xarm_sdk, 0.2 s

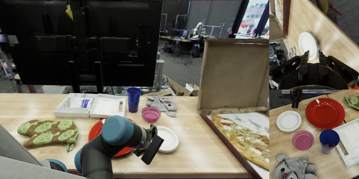R 408 -187 66, 62 -26 -74, -67 32 -67, 31. Camera 2 -239 535, 84 29 -47, 35 -94 4
arm.set_servo_cartesian([408.2, -187.0, 66.2, -137.7, 1.5, -114.6])
arm.set_gripper_position(307)

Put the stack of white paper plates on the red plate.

arm.set_servo_cartesian([408.5, -186.6, 65.5, -147.8, -0.1, -114.8])
